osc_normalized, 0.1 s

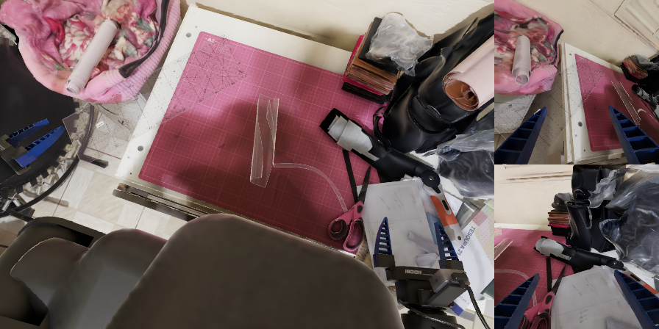R 247 -319 120, 94 24 -24, 24 -97 -2, 102. L 197 451 164, 87 -35 -35, -12 -83 54, 84. Camera 133 1 760, 20 7 -98, 32 -95 0

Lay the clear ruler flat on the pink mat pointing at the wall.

[0.000, 0.000, 0.000, 0.000, 0.000, 0.000, -1.00, -0.069, 0.049, -0.086, -0.186, 0.002, 0.095, -0.42]
